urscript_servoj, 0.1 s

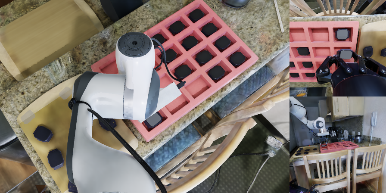R joints 6 9 -8 -113 2 122 -39, 588 -17 66, 0 1 -100, -58 82 1, 61. Camera 308 -38 848, 35 0 -94, 0 -100 0
servoj([0.0983, 0.1504, -0.1366, -1.9690, 0.0373, 2.1349, -0.6886])
rq_move(80)

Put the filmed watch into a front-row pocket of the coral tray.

servoj([0.0924, 0.1905, -0.1386, -1.9418, 0.0344, 2.1460, -0.7175])
rq_move(110)
